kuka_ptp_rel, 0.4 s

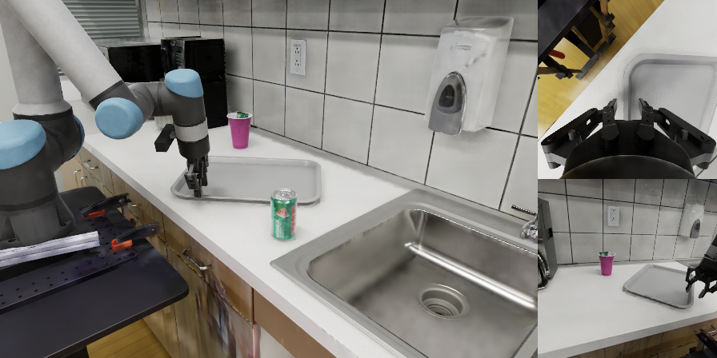R joints -217 -88 147 -150 -77 -171, 375 -45 48, 16 16 -97, 70 68 22, 43. Camera -69 -855 467, 59 70 -40, 77 -64 0

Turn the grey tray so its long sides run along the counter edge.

PTP_REL {A1 0.22, A2 3.18, A3 0.93, A4 -4.20, A5 -0.02, A6 0.33}
GRIP(38.8)
